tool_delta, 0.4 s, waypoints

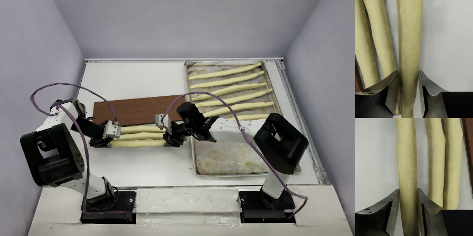R -48 786 337, -83 55 -4, -4 2 100, 27. L -274 787 332, 61 79 -2, 0 -3 -100, 28. Camera 859, 1 87 50, 100 -1 0

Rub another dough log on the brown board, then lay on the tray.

R522565485502500497484 L514436482503501499484
